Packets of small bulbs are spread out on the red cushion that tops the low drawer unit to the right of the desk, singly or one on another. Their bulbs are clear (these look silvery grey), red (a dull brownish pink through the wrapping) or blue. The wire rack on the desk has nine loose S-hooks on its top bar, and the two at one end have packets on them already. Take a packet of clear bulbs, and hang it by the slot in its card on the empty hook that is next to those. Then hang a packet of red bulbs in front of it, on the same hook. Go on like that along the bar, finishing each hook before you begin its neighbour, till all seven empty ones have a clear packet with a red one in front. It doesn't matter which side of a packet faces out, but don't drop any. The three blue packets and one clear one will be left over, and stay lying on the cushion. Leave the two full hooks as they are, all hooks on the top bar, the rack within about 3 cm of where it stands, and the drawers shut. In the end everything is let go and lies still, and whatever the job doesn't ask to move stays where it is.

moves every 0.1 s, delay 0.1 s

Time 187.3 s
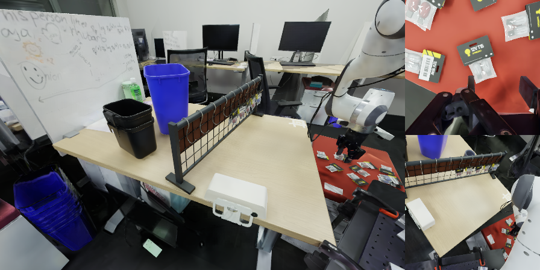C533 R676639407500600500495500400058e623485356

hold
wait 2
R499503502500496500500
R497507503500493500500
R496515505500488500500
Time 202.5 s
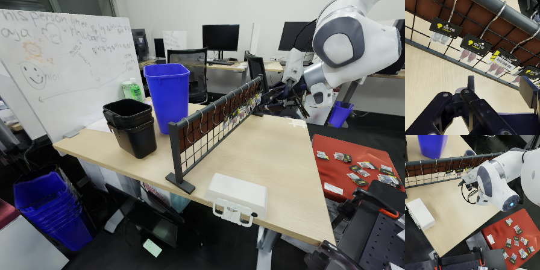C533 R558560403446561558538456581058e622440300

R535502563519487480500e477512522
R542504569520484476500e476515527
R549507571521482472500e475519532
R557512570520479469500e477524537
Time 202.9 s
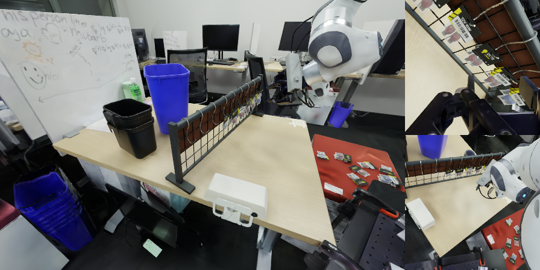C533 R575561431453560565498426567058e613446311

R564516566518476466500e481528541
R572523561515474464500e487532545
R578530553512472463500e493536547
R582537543508470463500e499540548
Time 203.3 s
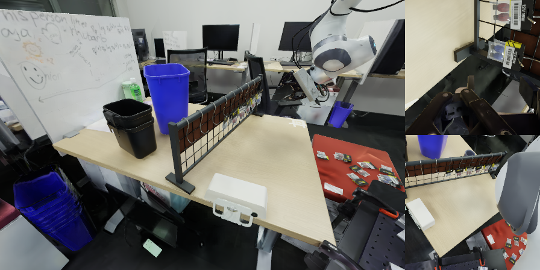C533 R600568454461565565446426541058e606456325

R586544532503468464500e505543547
R589549519499467466500e512545545
R591552507495467468500e518545542
R591553496492467471500e523545537
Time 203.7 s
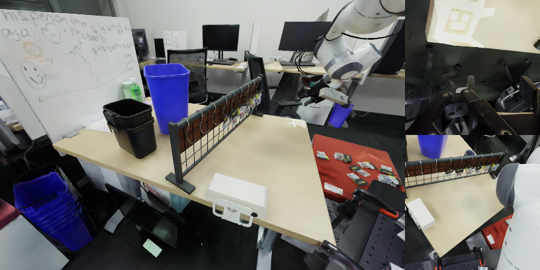C533 R641590465474583549404473495058e609476346

R588553486489468475500e526545532
R583551477487470479500e527543527
R577546471485473483500e527540521
R567539470485476486500e526535516
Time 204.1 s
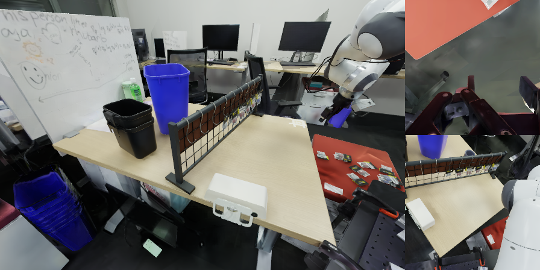C533 R677613456489597523412501453058e619494359

R557533471487480490500e524530512
R545526474489484493500e520524508
R532517480491488495500e514517505
R517507490495493497500e508510502
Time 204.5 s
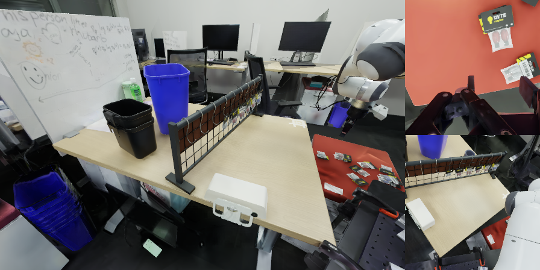C533 R699627442499600502428501430058e628505363

R505501499e503503501
R501498501
R501498502
R501498502
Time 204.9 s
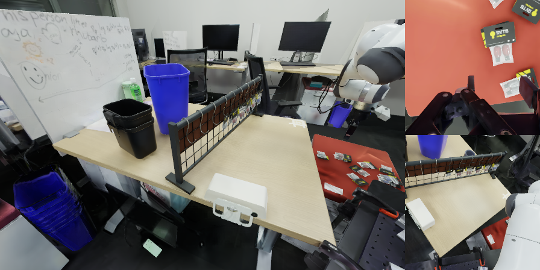C533 R702628441500600499431500427058e630507364

R500498502
R500498502
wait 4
R499508496500497501500
R498515492500494501500
R497527488500492500500
R497533487501490499500
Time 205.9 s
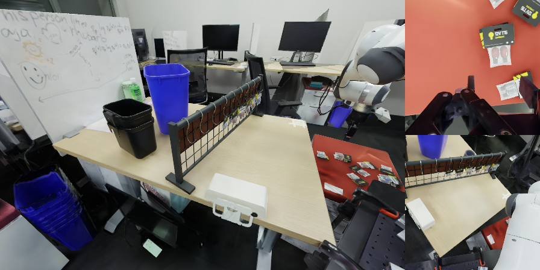C533 R701630439499600499435499424058e630508364

R496527490501492499500
R499525494501495500500
R499522497500496500500
R500525497500497500500
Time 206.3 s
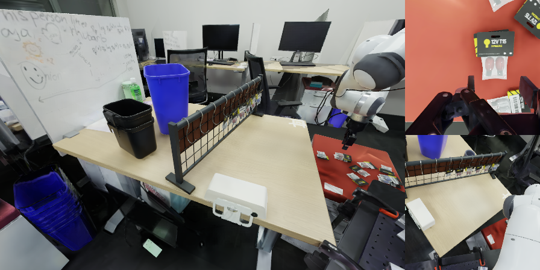C533 R700642434500600500444499417058e630512364

R500519498
R499513501
R500510502
R501513501
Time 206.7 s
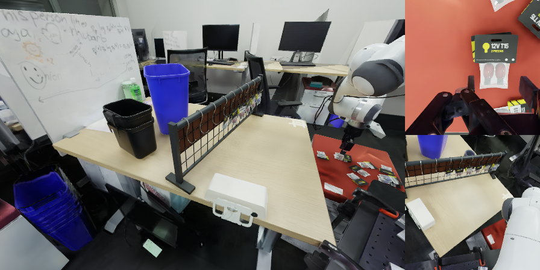C533 R699649433500600499446499416058e631516365

R501511501
R500507502
R500507502
R501509501
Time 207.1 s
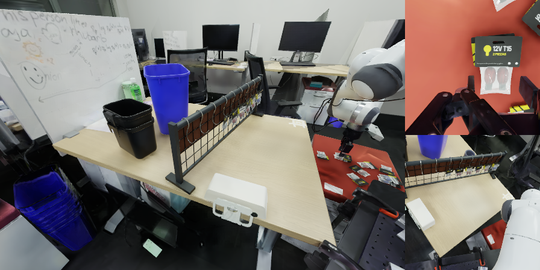C533 R700653433500600499446499416058e632519365

R501508501
R501506501
R500504502
R500504501500500500467
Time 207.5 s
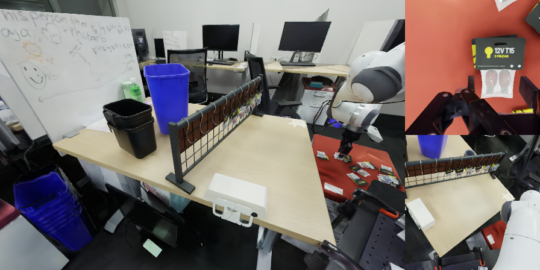C533 R700655433500600499446499416058e633521365

R500503501500500500467e506499500
R500502501500500500471e505497500
R501501501500500500481
R501500501500500500489
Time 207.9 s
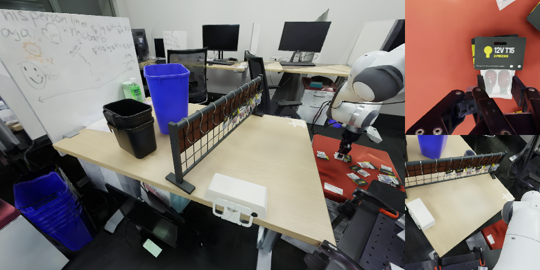C533 R700656433499600499446499416037e634521365

R499501500500500499489
R500501500500500499489
hold
hold
